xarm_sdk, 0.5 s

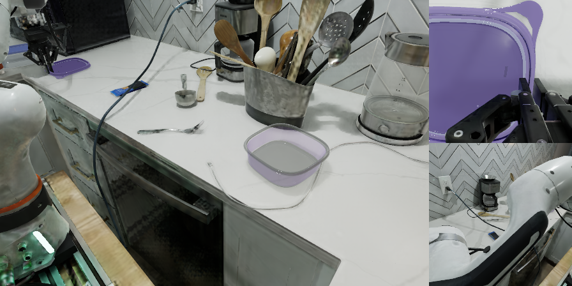R 279 676 16, 0 0 -100, -99 -13 0, 11. Camera 33 -603 430, 54 61 -58, 74 -67 -2
arm.set_servo_cartesian([278.9, 676.4, 15.9, -179.8, 0.1, -82.5])
arm.set_gripper_position(107)

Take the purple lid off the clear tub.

arm.set_servo_cartesian([279.2, 675.0, 15.8, -179.9, -0.3, -82.5])
arm.set_gripper_position(496)
